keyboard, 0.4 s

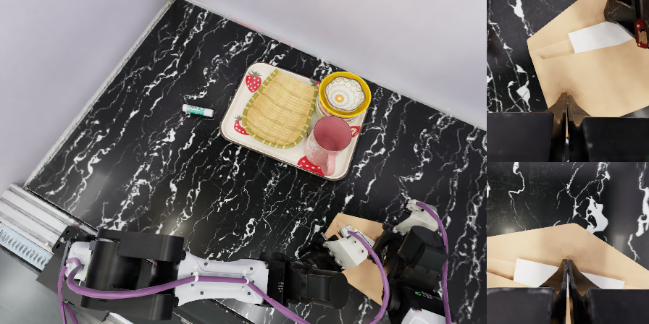R 319 745 56, 25 76 60, 92 0 -39, 0. L 198 740 37, 69 55 47, 57 -2 -82, 0. Camera 766, 0 95 31, 100 0 0

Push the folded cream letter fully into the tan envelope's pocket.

-
